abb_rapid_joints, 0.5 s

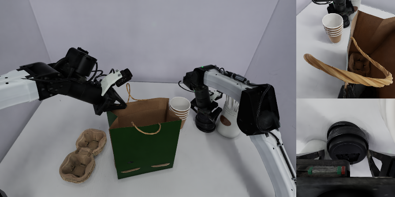R joints 24 145 131 -81 20 75, 452 -261 57, 6 -35 -94, 77 61 -17, 87. L joints -37 85 77 -35 24 18, 288 91 263, 27 -72 -63, -92 -38 5, 2. Camera -149 14 676, 75 -1 -66, 2 -100 3
T_ROB_R: MoveAbsJ [23.6,144.6,131.1,-81.2,20.0,75.5], vmax, fine, tool0;
T_ROB_R: g_MoveTo 87.3;
T_ROB_L: MoveAbsJ [-37.4,85.4,76.5,-34.7,24.3,17.7], vmax, fine, tool0;
T_ROB_L: g_MoveTo 2.3;

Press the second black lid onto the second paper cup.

T_ROB_R: MoveAbsJ [23.6,144.2,130.8,-80.9,20.2,75.5], vmax, fine, tool0;
T_ROB_R: g_MoveTo 81.3;
T_ROB_L: g_MoveTo 0.9;
